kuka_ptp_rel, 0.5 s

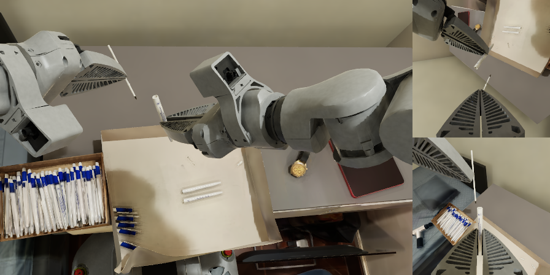R joints 35 -45 -115 -95 121 -49 -3, 610 -30 322, 36 48 -80, 66 -74 -15, 8. L joints 2 49 65 -80 6 -35 -59, 673 49 394, 41 -61 -68, -21 66 -72, 0. Camera 372 27 881, 34 -19 -92, -14 -98 15

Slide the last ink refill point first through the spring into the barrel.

R: GRIP(4.8)
L: PTP_REL {A1 -2.07, A2 -3.25, A3 -0.40, A4 5.08, A5 0.19, A6 -7.66, A7 1.26}
